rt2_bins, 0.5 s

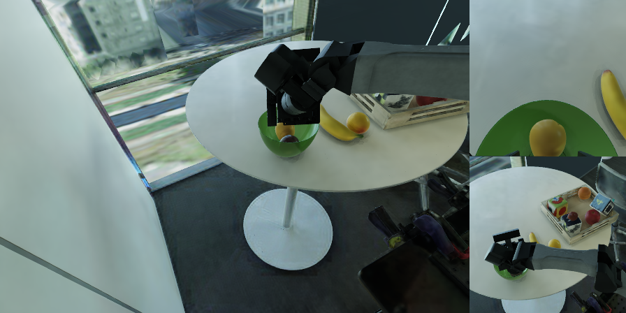R 529 245 81, 70 -34 -63, -44 -90 -1, 66. Camera 146 542 457, 66 -24 -72, -43 -90 -9

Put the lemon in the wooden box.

0 132 126 116 125 133 128 29
